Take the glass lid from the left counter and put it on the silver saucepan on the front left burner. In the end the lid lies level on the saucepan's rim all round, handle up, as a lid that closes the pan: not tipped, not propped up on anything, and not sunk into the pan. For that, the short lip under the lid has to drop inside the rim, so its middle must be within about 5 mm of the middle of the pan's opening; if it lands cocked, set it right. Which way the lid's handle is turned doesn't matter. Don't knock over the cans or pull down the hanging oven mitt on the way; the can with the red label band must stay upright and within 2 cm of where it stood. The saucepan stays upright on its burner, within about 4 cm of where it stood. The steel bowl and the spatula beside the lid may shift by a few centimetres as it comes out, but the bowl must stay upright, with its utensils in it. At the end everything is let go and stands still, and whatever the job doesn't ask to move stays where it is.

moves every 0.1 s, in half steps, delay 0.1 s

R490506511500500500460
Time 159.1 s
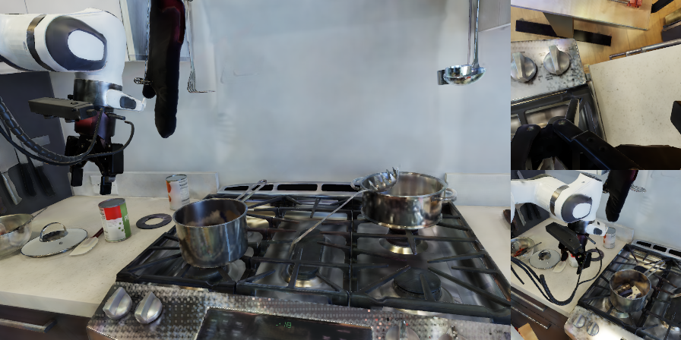C515 R408553419480597484414490550088e375471321

R478514521500500500460
R453530548497502501460
R429546570495504502469
R401564598492506503478
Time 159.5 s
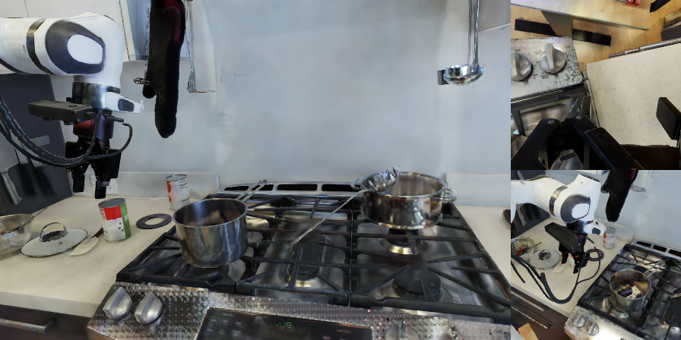C515 R405555421480597483414491550062e376471323

R387574618490508506487
R378576636487510507500
R378574645487510509500
R382572655485510508500
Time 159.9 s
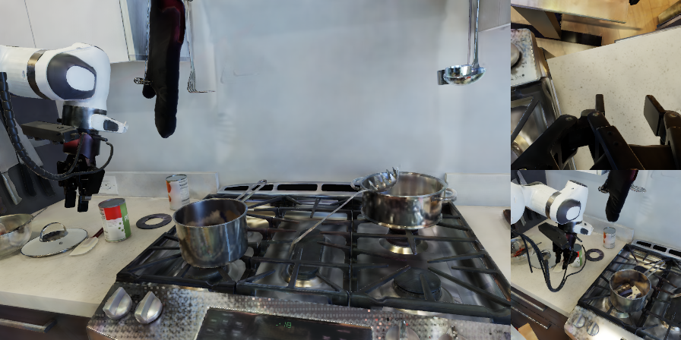C515 R388567436479596480415493552044e380470336

R384570663484512510500
R389564672484512510500
R396560680484512510500
R407548686485510508500
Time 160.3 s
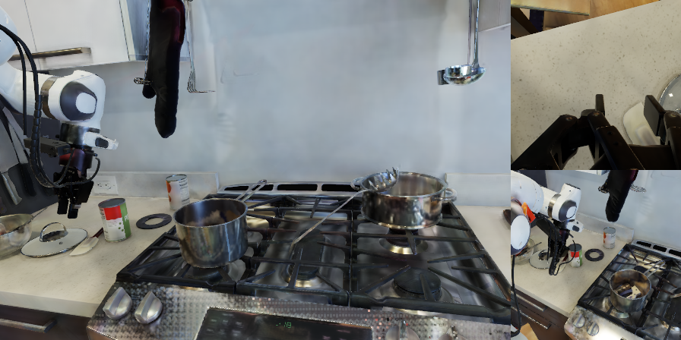C515 R370577456475594475418493556044e387474360

R413540691486510506500
R424528674487508504500
R434518657485506504500
R454510622487504503500
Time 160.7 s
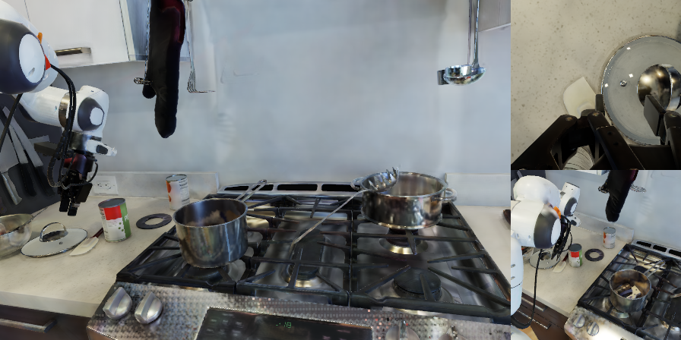C515 R357584480471591472420493560044e391486384

R469502597490504502500
R486498563494504499500
R496492538
R501488521
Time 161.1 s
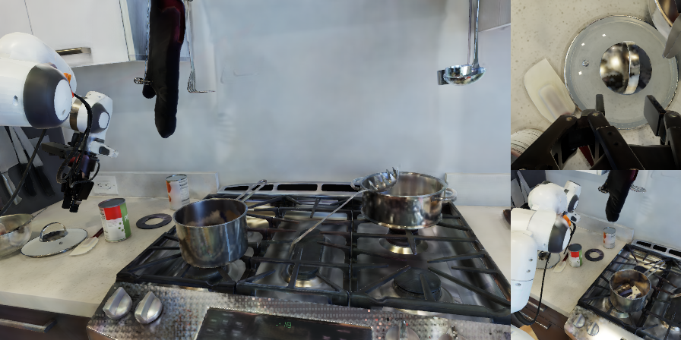C515 R351587493469590469421494561044e391499397

R504486511
R504488506
R504490502
R503494504
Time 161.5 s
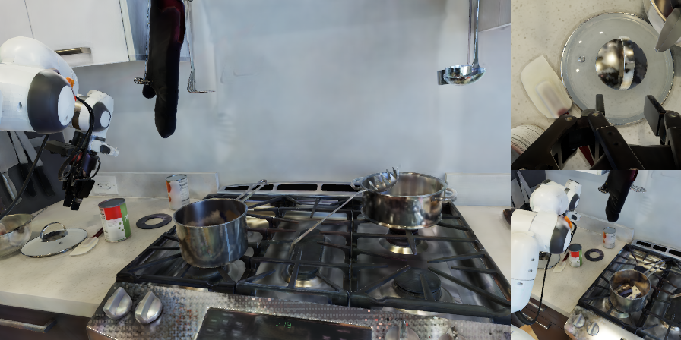C515 R351586494469590469421494561044e391501399

hold
hold
hold
hold
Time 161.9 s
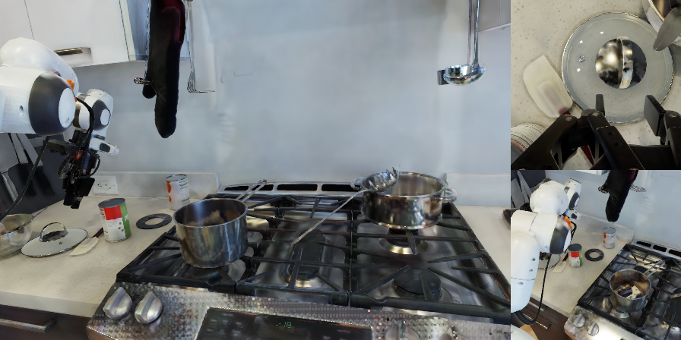C515 R351585495470590468421496562044e390502400

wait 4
R486506497500498500500
R473514500498496499500
R456538485496494496500
R446560473495492493500
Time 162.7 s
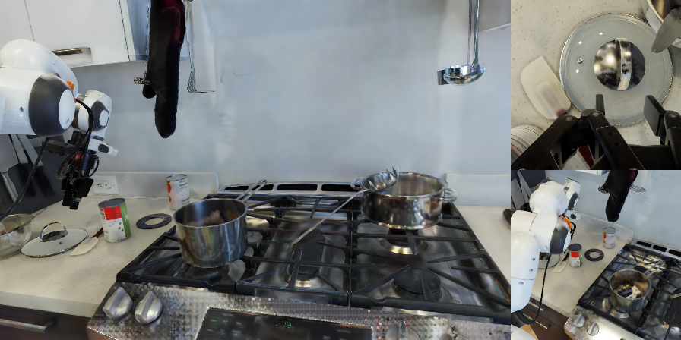C515 R349586494470590467421496561044e390503400

R451570464495494493500
R460572460498496495500
R476558468
R489542472
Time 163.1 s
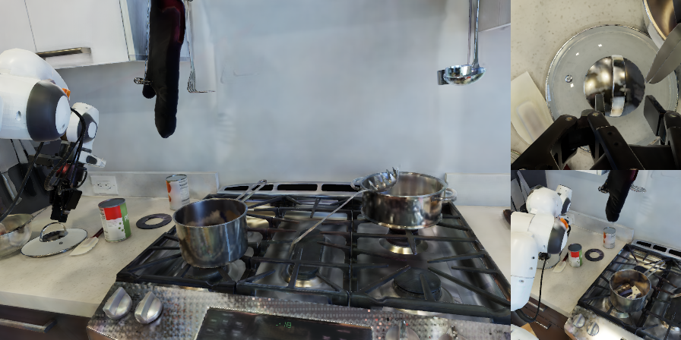C515 R341595490474589463418501558044e386504402

R500522482
R505510487
R505502489
R504498491
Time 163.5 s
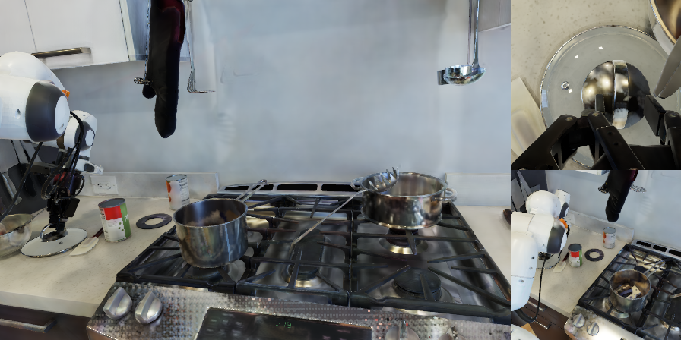C515 R340599488475589462418501558044e386504402

R504498491
R505498489
R505498487
R505502485
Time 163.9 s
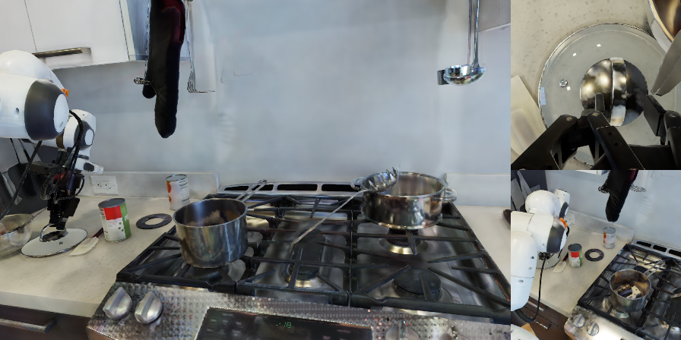C515 R340599489475590464419500558044e386504401

R503504486
R501506489
R498506495
R496502500
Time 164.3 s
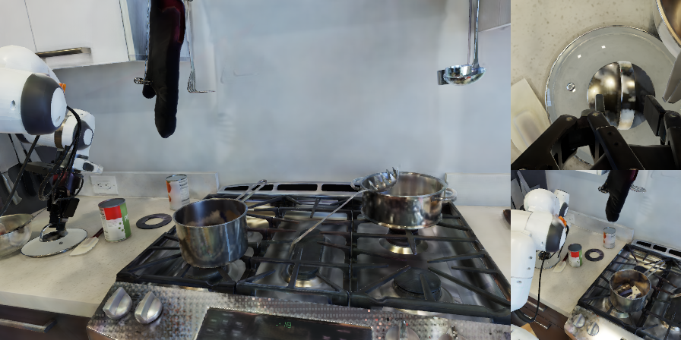C515 R341599487476590465419501558044e386501400

R495500502
R496498504
R496498504
R496498504
R496498504
R496498504
R496498504
R497500505
R498500504
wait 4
R499502502499498502460
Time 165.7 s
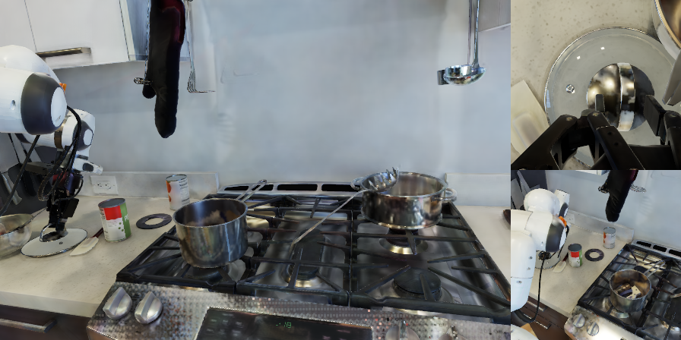C515 R341598487475590465419500558044e386501400

R499504502499500502460
R499504502499500502460
R500502500498500499469
R500498500500500500478
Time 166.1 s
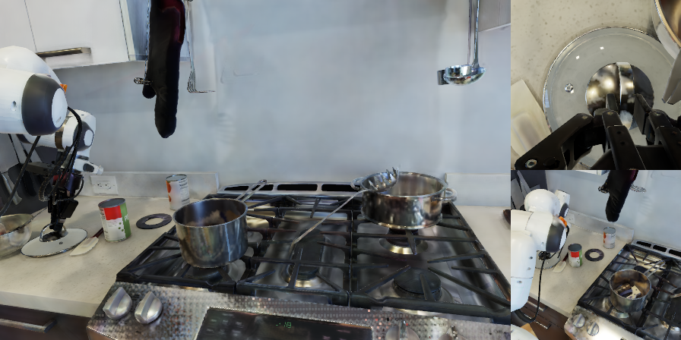C515 R341599487474590464419500558018e386502400

R500496500500500500486
R511488492500502500486
R522480484500504500486
R536470469500512500490
R548462453500518500490
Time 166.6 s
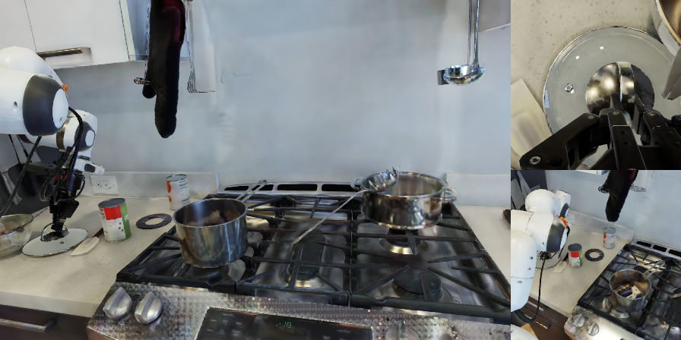C515 R342599487473590465419500559014e387501399

R559448427499530497490
R566438405502540496490
R575426379501556494490
R581420357500568491490
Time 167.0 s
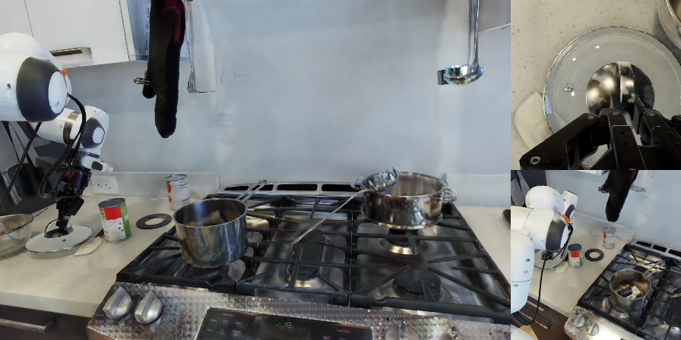C515 R348594483466588467428498569014e391494392

R596416349501578489490
R609418349502584487490
R623418358502588487490
R629420368501590489490
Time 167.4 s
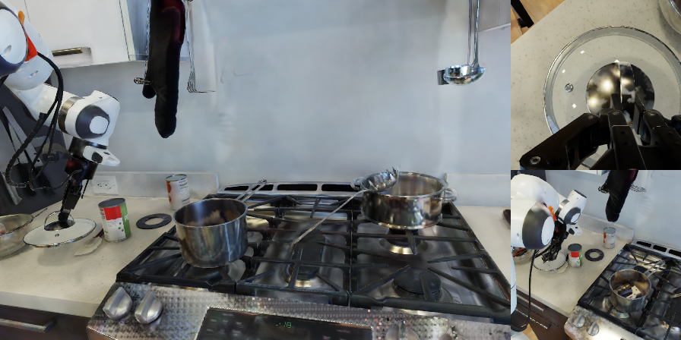C515 R361583468457588479456500590014e391478371

R639418380501592489490
R644418391502592492490
R654416403504578493490
R659416410503566495490
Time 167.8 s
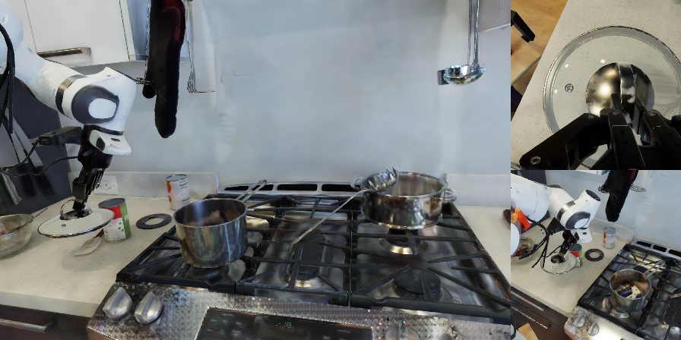C515 R382571455455589497496501600014e386470348

R662420418502544496490
R664426423498526499490
R672438430498514499490
R678446440498506499490
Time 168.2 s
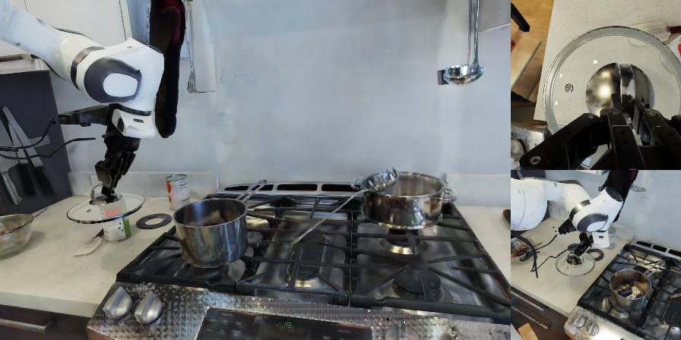C515 R407560445456589508518499598014e384469336

R684454449
R689462458
R691470464
R691476468494498499490
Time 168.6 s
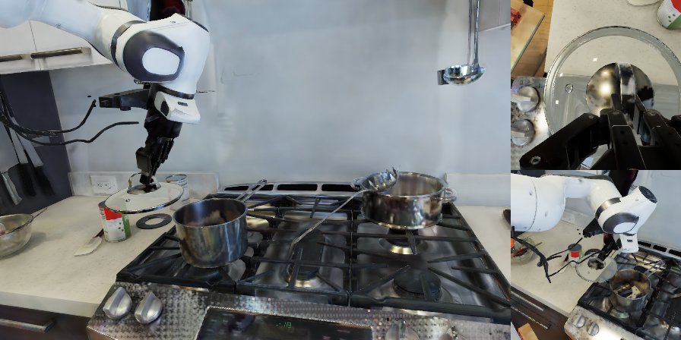C515 R434553437457589511520498598014e389470339

R673482473494498499490
R655482477494498499490
R619484482494498499490
R590484485494498499490
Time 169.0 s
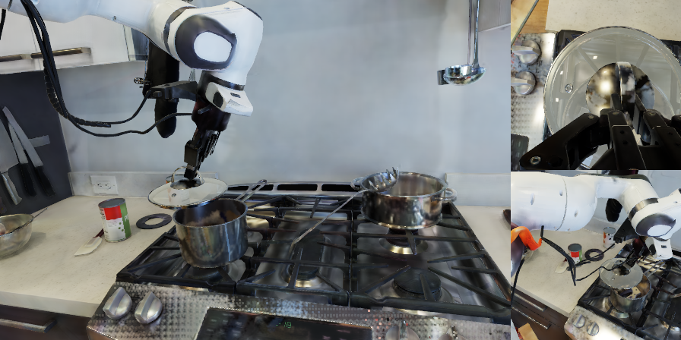C515 R459551433457589511520498598014e399471347

R555486488494498499490
R530486488495498497490
R515488488
R507488486
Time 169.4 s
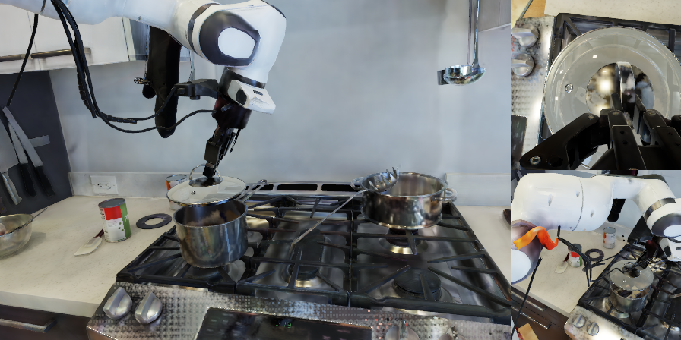C515 R467551434456589510520499598014e405473352

R506488483
R505488482
R505490487
R503492490
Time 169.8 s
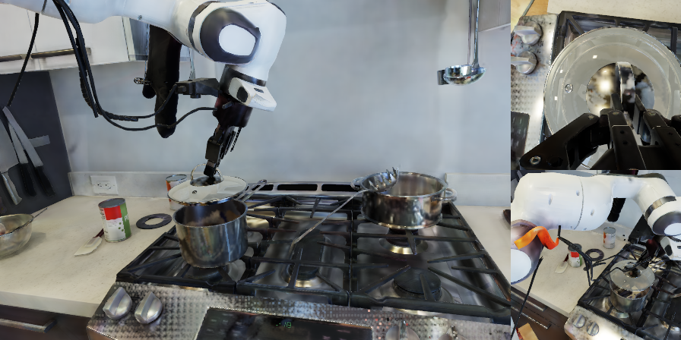C515 R468550433457590509519500598014e405473352

R501494494
R498496495
R496498498
R496498498
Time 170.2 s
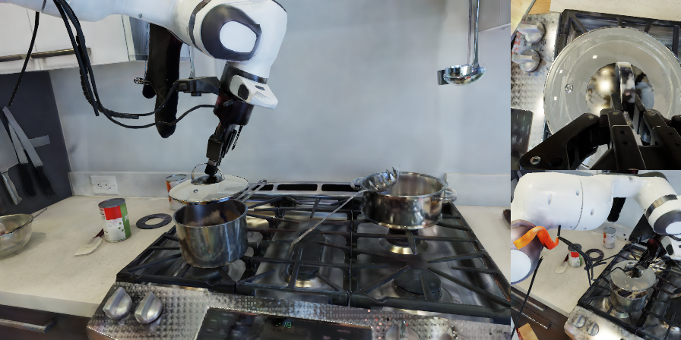C515 R468549432457590508519500598014e405473352

R496498500
R496500500
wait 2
R496502500
R496502500
R496502500
R495516506
R492530512
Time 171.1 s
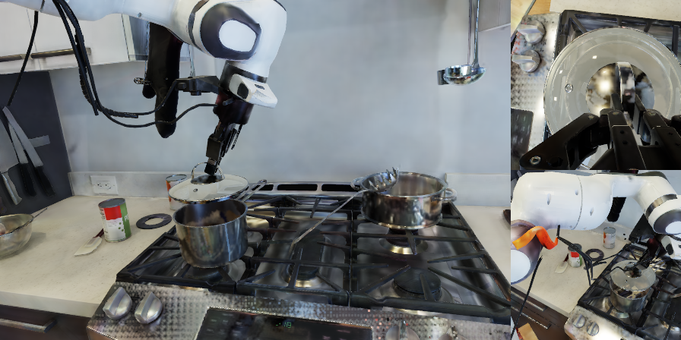C515 R468549432457590508519500598014e405473352

R491548518
R494564526
R499564524
R504558520
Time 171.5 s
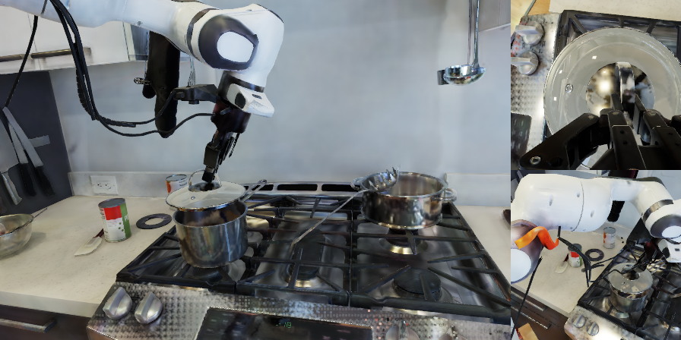C515 R466555432457590507519501598014e405473352

R507550517
R509542513
R509538513
R509534513
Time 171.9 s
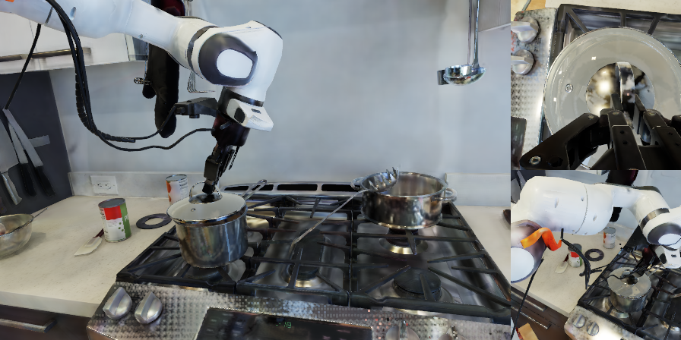C515 R466561433457590507520502598014e405474353

R508526515
R510520516
R508518515
R508518515
R508518515
R508518515
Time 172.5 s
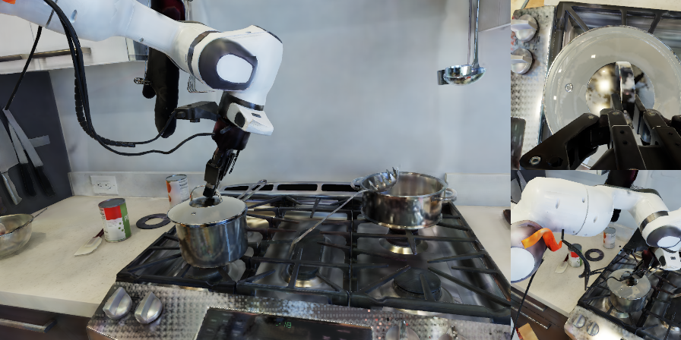C515 R466563433457590507520502598014e405474353

R506516514
R505516512
R504516509
R503512504
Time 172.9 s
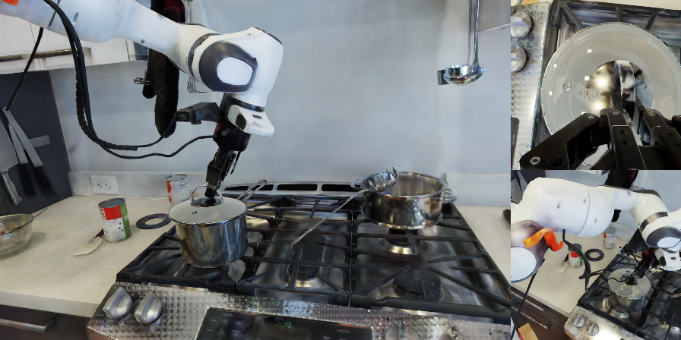C515 R467563434458590508520500598014e405474354

R500510500
R501504498
hold
hold
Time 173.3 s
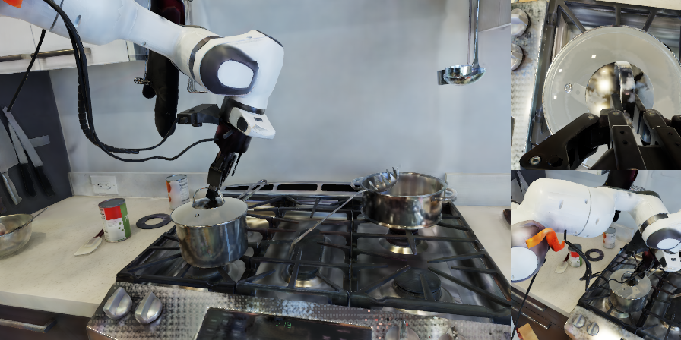C515 R467564435458590509519499598014e406474354

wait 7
R501502498499500502540
R501500498499500502540
R501496498499500502540
R501486498499500502540
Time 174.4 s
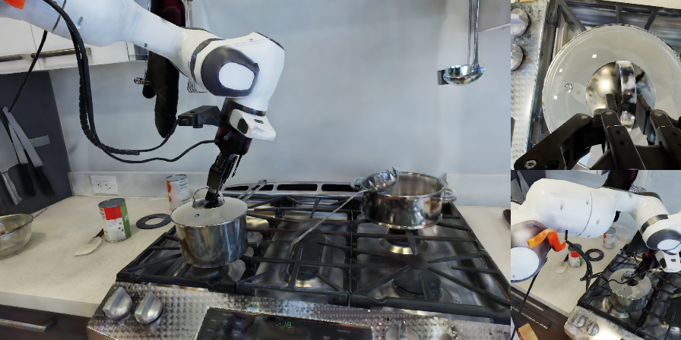C515 R467566435457590508519500598028e406474355

R508462497500500500540
R517444497503500499540
R534414495501500498538
R547390490500500500530
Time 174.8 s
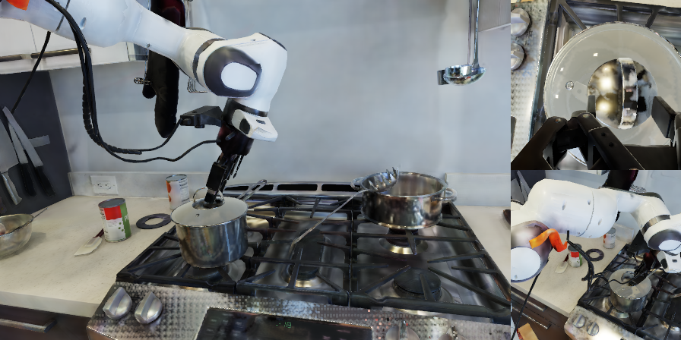C515 R468564435457590508519501598062e407475355

R548394488500500500521
R545408491498500499513
R531440496
R518464500
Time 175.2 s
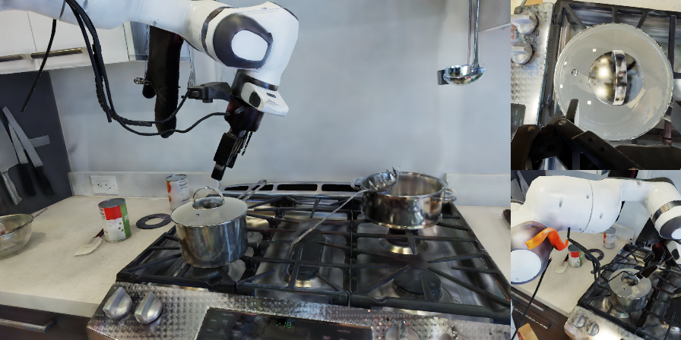C515 R474552433457590510520499598088e409475355

R509478500
R505480498
R502478496
R503478495
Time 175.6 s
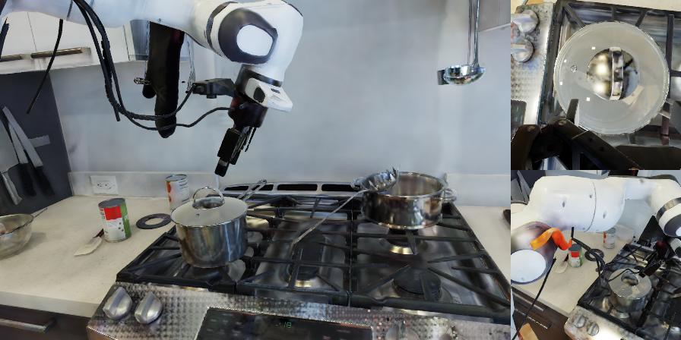C515 R475551434456589509520500598088e410476356

R503484495
R500492496
R500500496
R497502496
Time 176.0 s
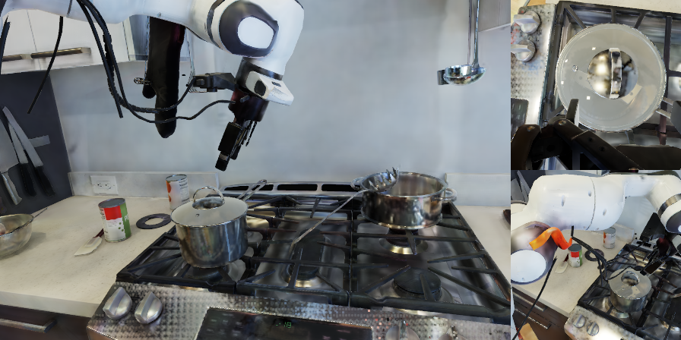C515 R476548433456590509519500598088e410476356

R496502498
R496502500
R496502500
hold
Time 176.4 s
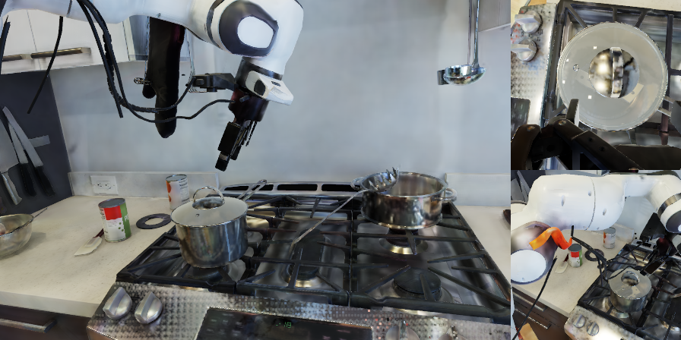C515 R476548433457590508519501598088e410476357

hold
hold
hold
hold
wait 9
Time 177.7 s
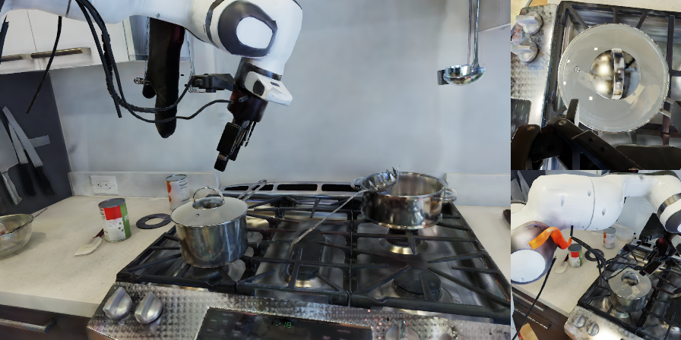C515 R475549433457590508519501598088e410476356

done
